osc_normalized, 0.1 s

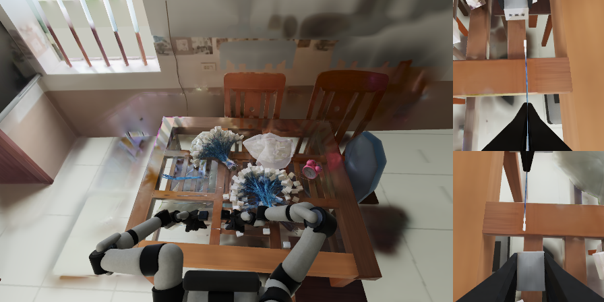R 359 -1 62, 0 64 -77, 100 0 0, 23. L 355 116 50, -7 -66 -75, -100 7 2, 1. Camera -129 -20 1218, 65 2 -76, 3 -100 -1

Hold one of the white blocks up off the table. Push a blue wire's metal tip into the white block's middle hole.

[-0.002, 0.000, 0.000, 0.000, 0.000, 0.000, 1.00, -0.003, 0.000, -0.002, 0.000, 0.000, 0.000, 1.00]
